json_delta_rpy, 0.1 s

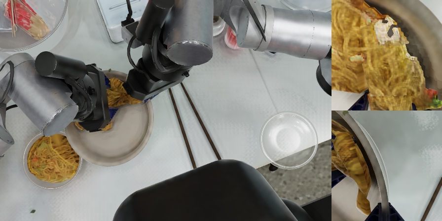R 334 -42 128, -5 36 -93, 16 -92 -36, 7. L 362 22 104, 6 -30 -95, 97 -21 12, 42. Camera 137 -8 1063, 17 -6 -98, -36 -93 0

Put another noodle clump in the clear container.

{"right": {"position": {"x": -0.5, "y": 1.0, "z": 0.4}, "rotation": {"roll": 0.1, "pitch": 0.1, "yaw": 0.0}, "grip": 0.00}, "left": {"position": {"x": -1.0, "y": 3.8, "z": 9.4}, "grip": 0.37}}
